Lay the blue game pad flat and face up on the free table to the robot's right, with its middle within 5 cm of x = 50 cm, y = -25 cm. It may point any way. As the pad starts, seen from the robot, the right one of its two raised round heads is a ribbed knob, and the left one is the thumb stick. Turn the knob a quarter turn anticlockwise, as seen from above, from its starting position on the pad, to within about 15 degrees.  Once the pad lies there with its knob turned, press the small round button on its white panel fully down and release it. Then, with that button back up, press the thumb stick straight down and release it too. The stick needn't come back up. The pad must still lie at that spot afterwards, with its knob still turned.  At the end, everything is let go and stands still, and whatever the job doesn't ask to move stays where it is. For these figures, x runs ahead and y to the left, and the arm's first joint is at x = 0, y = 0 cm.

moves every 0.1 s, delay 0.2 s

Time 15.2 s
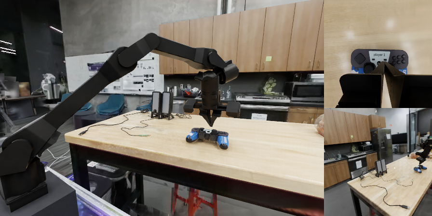C510 R544545390517592534588501453000

R498502502
R499504501
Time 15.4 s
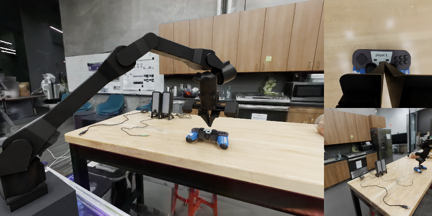C510 R543546391518593533588501452000

R499505500
R499505500
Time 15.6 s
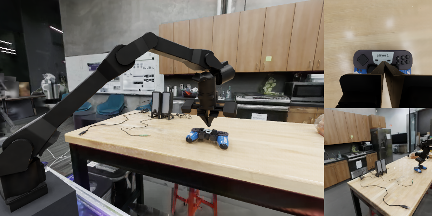C510 R543546392518593533588501452000

R500505500
R500503500
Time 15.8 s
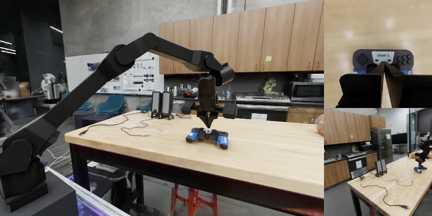C510 R543548392518593533588501452000

R500503500
R500504500
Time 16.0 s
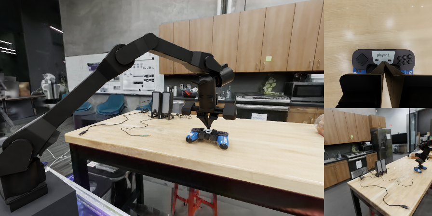C510 R543548392518593533588501452000

R500504501
R500505501
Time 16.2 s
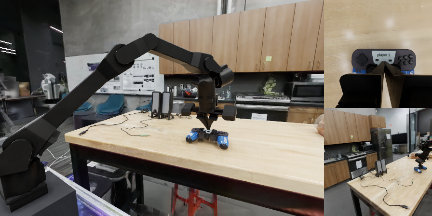C510 R543549392518593533588501452000

R500505500
R500504500
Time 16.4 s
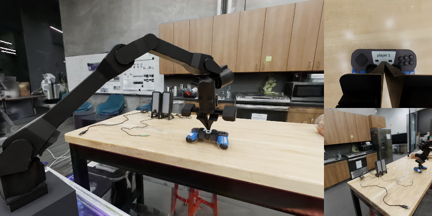C510 R543550392518592534588500452000

R500504500
R500502500
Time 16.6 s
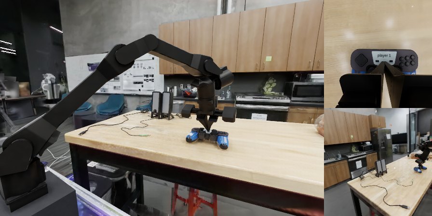C510 R543550392518592534588500452000

R500502500
hold
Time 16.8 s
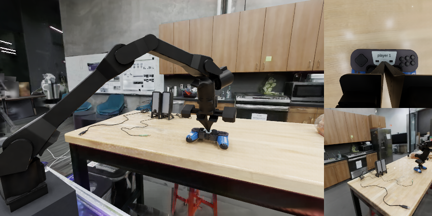C510 R543550392518592534588500452000

R500502500
R500502500
R500502500
hold
R500496500
R499491499
R499488499
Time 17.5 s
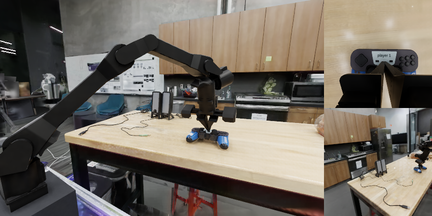C510 R543550392518592534588500452000

R500485500
R498487500
